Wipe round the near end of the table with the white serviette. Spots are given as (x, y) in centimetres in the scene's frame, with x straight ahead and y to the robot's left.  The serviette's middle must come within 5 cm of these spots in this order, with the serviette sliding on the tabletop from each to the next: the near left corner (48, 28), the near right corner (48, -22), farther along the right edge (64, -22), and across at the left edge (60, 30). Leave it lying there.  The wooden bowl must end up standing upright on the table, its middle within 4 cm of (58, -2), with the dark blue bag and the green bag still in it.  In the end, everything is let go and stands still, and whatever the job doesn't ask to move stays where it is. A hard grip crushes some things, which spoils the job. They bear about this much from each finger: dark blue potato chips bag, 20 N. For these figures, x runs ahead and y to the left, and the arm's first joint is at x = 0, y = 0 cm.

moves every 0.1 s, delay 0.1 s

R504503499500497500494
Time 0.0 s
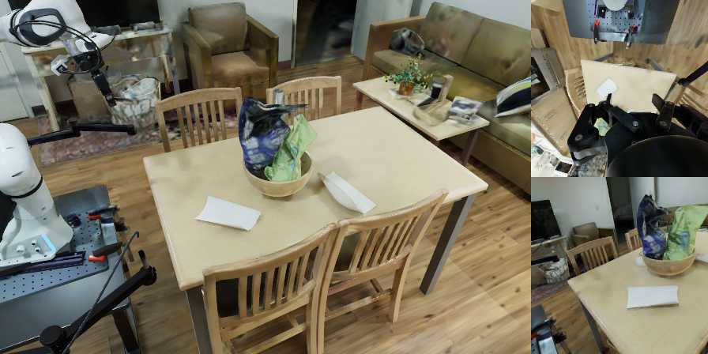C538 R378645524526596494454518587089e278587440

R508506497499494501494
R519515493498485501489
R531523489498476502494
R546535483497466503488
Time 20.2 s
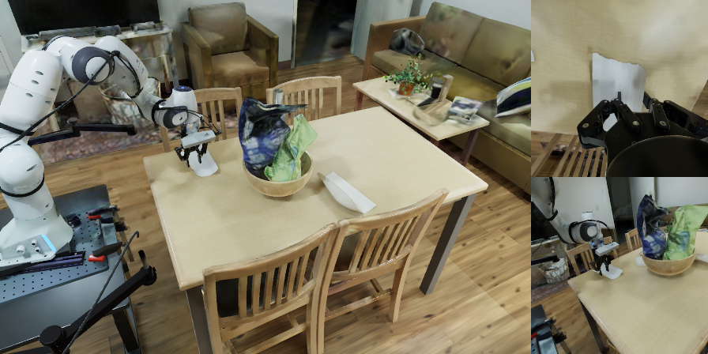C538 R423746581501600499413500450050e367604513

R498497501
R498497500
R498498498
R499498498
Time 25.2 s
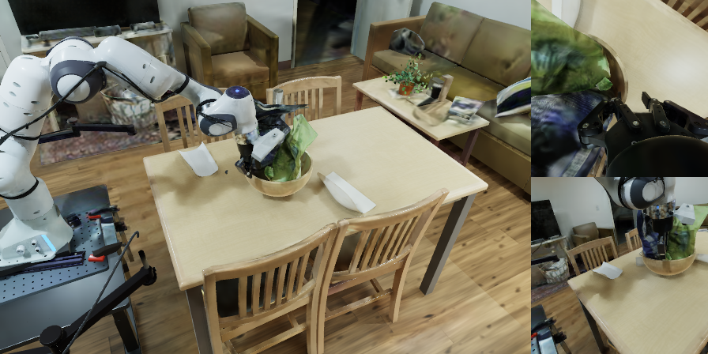C538 R490712523512598516442520421050e382596478

R504503502
R502501501
hold
R499498500
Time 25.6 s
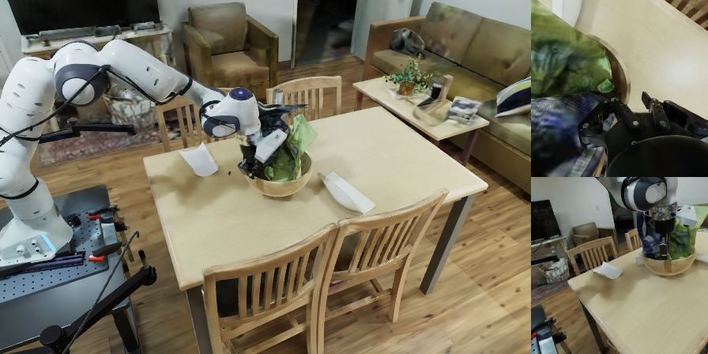C538 R492713524512598517443520421050e383597478

R498497500
R498498500
R497498499
R497498499
R498498499
R497498499
R497498499
R497498499
R497499499
R497499499
R497500499
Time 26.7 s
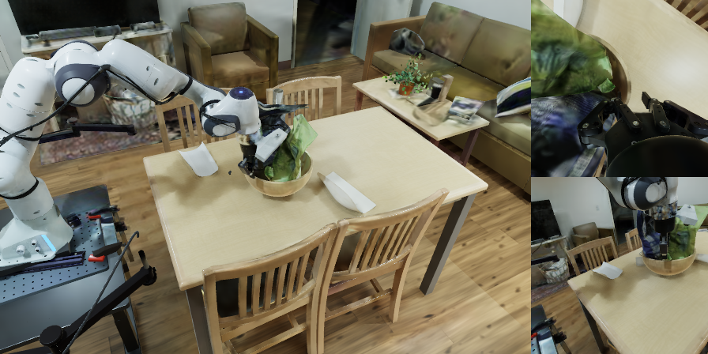C538 R492712524512598517443521421050e383597478

R498501499
R498501499
hold
hold
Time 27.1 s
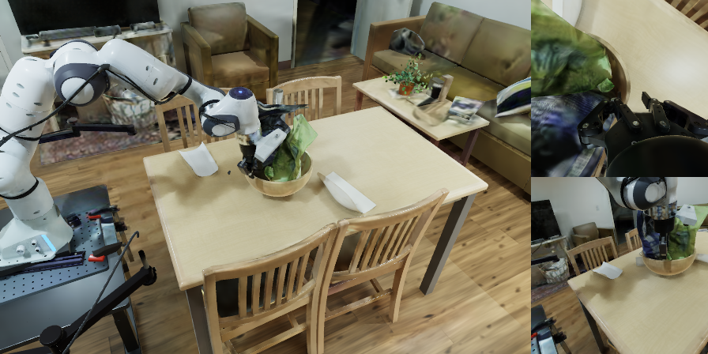C538 R491713524512598517443520420050e383597478

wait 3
R502503502
R503507503
R506518505
R508529508
R511538510
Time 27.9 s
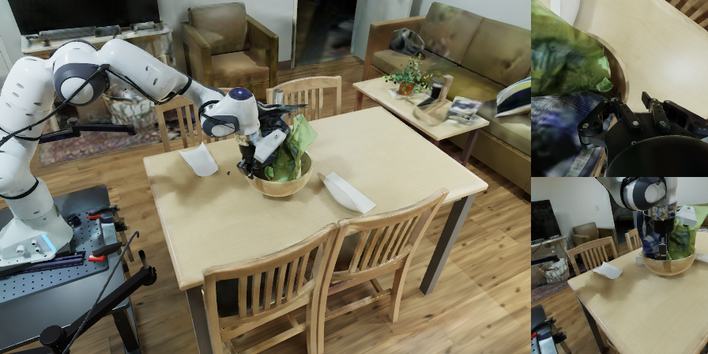C538 R491714523511598516443519420050e384598478

R514544512501501499500
R515539512
R516531512
R516519511
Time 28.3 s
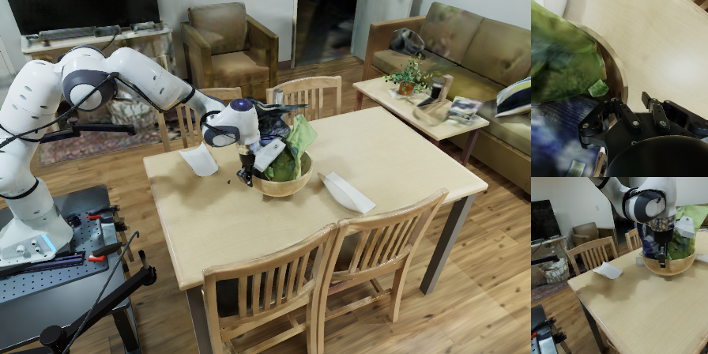C538 R490725524510598516442519421050e387602479

R516510510
R515505509501501497460
R514504508501501497460
R512505508501501498460
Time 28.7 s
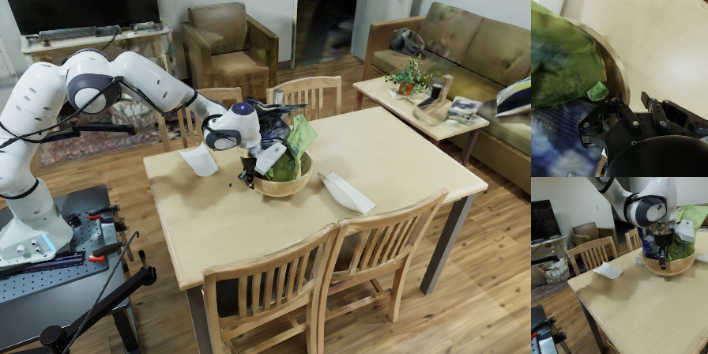C538 R491726525510598517442520421037e388604480

R511506507501501498463
R509506506500501499473
R506508502500501500482
R504507500500501500487
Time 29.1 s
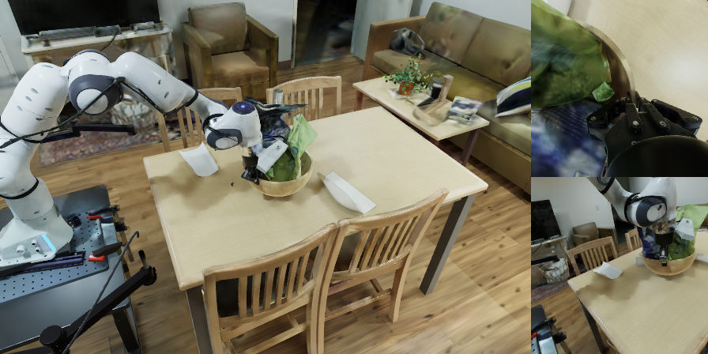C538 R493726527512598518443521421013e388604480

R504507499500501500488
R503507500500501500488
R502506500
R502506500
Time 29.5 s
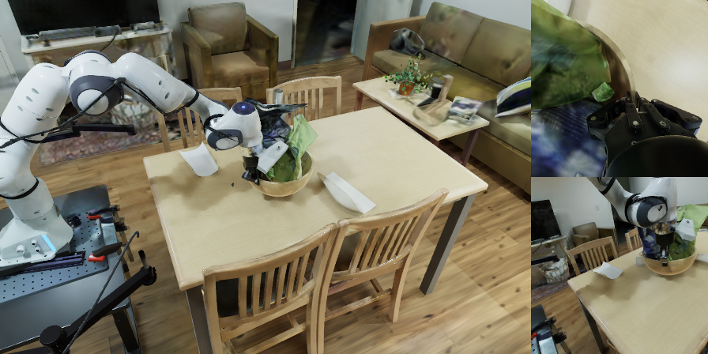C538 R494726527512598518443521421012e389605480

R502506500
R502506500
R502506500
R502506500
R502506500
R502506500
R502506500
R502506500
R502506500
R502506500
R500501499
R497497498
R490497494
R483497490
R471497483
R460497477
R446495470
R436492465
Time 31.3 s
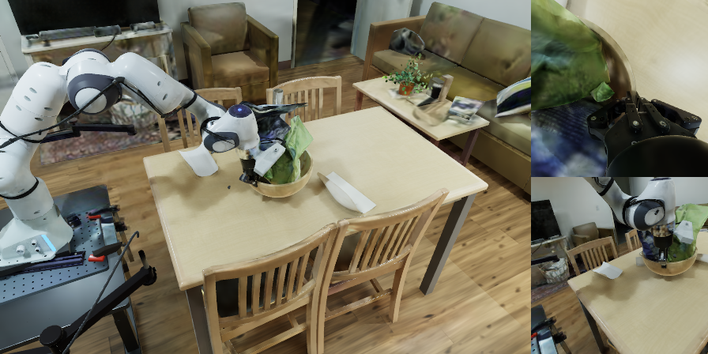C538 R490728524514597518441523423011e387602479

R428489461
R423488459499497502490
R420488460498497502490
R420488461498496501490
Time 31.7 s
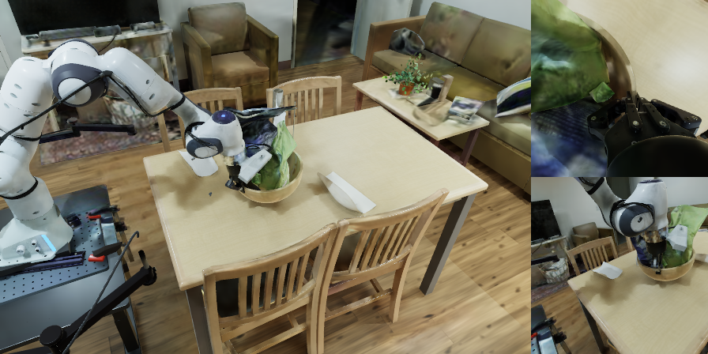C538 R477728515513597518440522424011e381594475

R420488462499496501490
R420488462499496501490
R422488462499496501490
R423488462498496500490
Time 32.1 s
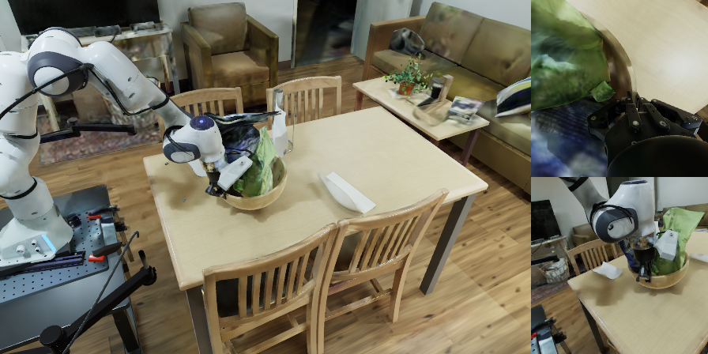C538 R460728507512598518439522424011e372586471

R428488464498496500490
R432488466498496499490
R441487471498496499490
R448488474498496499490
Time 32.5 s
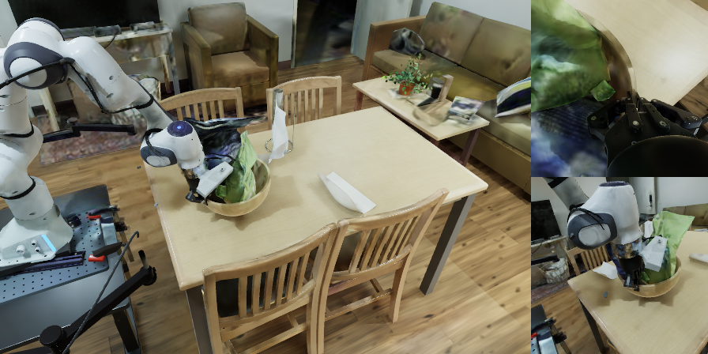C538 R445728499511598518439522424011e365581468

R459487479498496498490e464482492
R467488483498496498490e469485492
R476488486498496498490
R483488488497496498490
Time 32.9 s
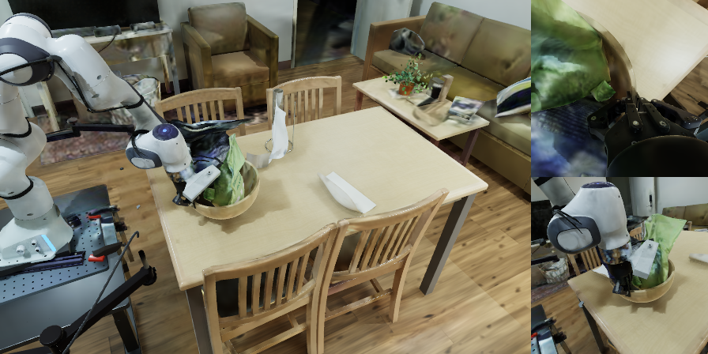C538 R438728496511598519439522424011e360578466

R487488490497496498539
R489488491497496498539
R489488491497496498538
R487491490497496498529
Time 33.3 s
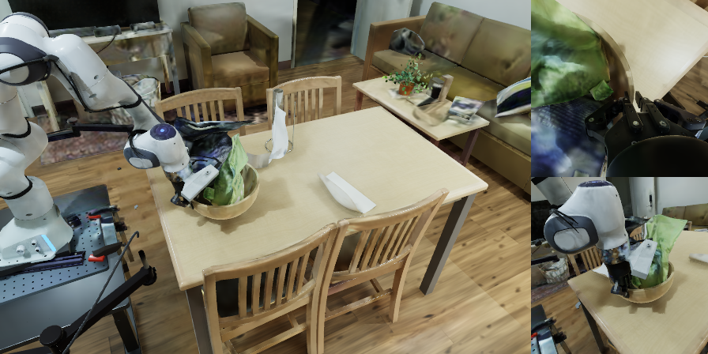C538 R438726496512597519440523424030e359577465

R486495489497497499520
R491495492498498499510
R496496497
R499497498
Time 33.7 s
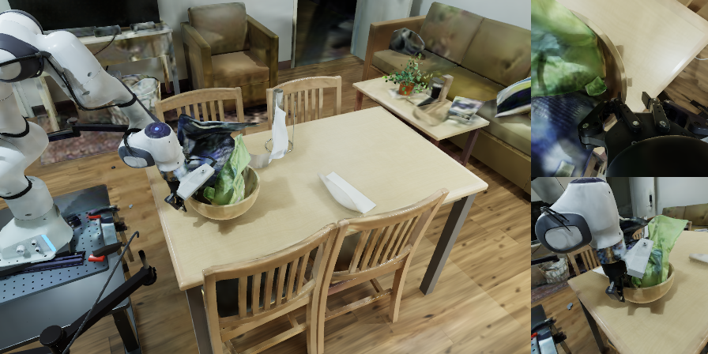C538 R434725494512598518441521422050e356576466

R500498499
hold
hold
hold
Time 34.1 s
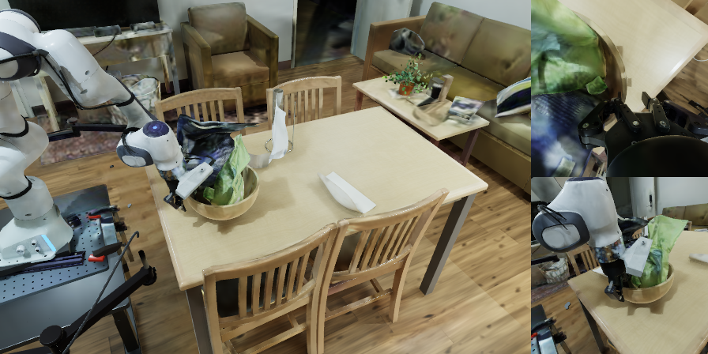C538 R434725493513598517442521422050e353575466

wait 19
R501496500
R500492499
R498479497
R496466495
R493461491498501502500
R491459488497502504500
R491468478495503506500
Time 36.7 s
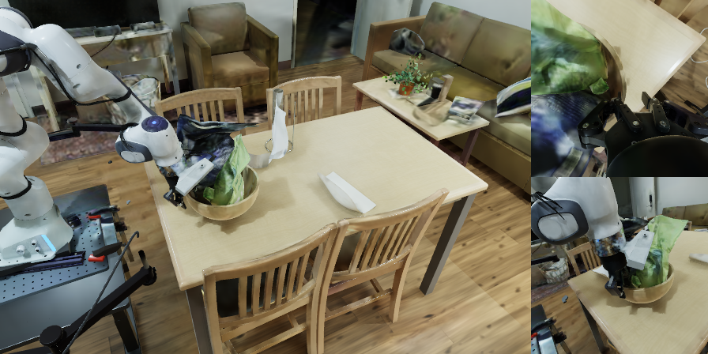C538 R435717491513598516442520421050e348573466

R491477469494505507500
R494487460493506508500
R496493456493507508500
R497496464494507507500
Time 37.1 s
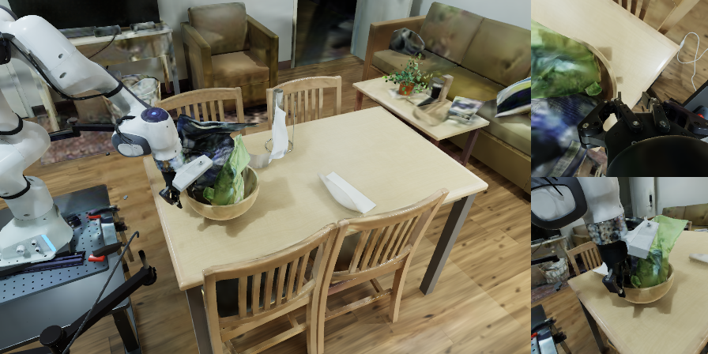C538 R434712480508599509439512422050e341571467

R498496474495506507500
R498496488497505505500
R498497497499503504500
R498497502500503503500
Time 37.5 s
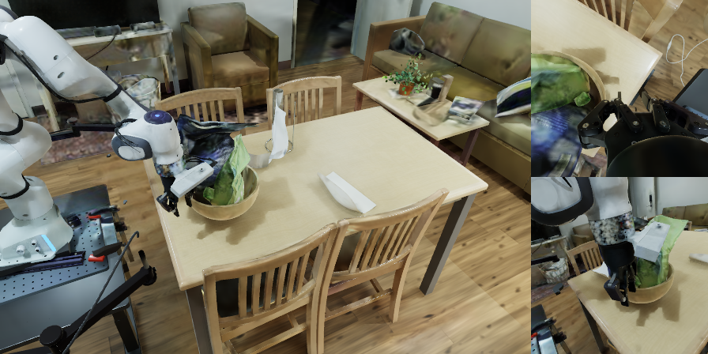C538 R434712473505600504436507423050e341571465

R498498502500502503500
R498498502500502503500
R498498502500502503500
R499498502
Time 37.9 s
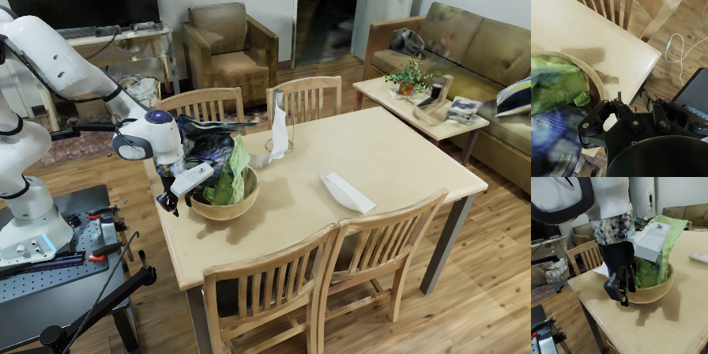C538 R434712473504600504435506424050e341571465

R500498502
R500499502
R500500502
hold
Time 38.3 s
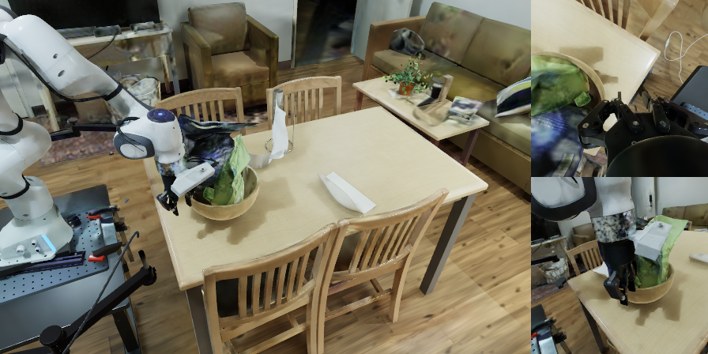C538 R434711473503600504434505425050e341571465

hold
hold
hold
hold
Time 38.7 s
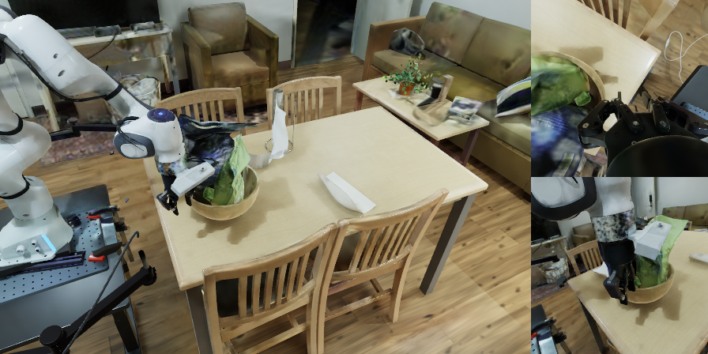C538 R434711474503600504434505425050e341571465

hold
hold
hold
hold
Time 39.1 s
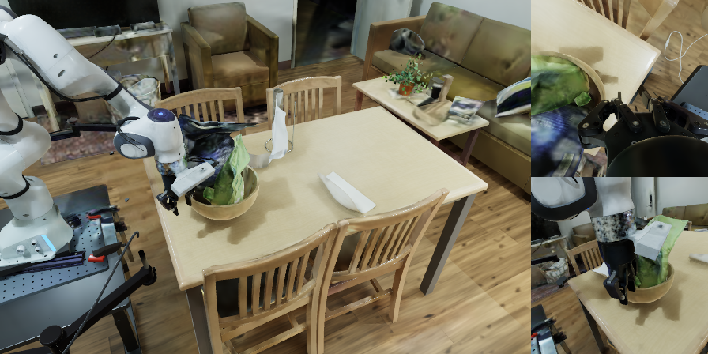C538 R434711474503600504434505425050e341571465

hold
hold
hold
hold
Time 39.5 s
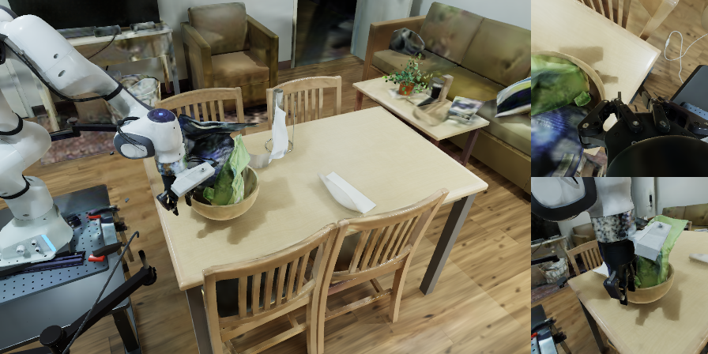C538 R433711474502600504434505425050e342571465

hold
hold
hold
hold
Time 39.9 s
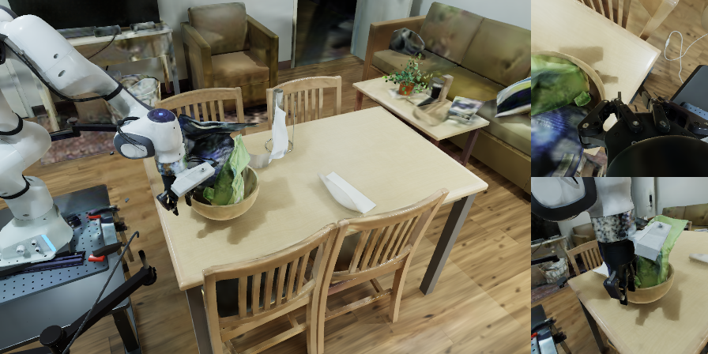C538 R433711474502600504434505425050e342571465

done
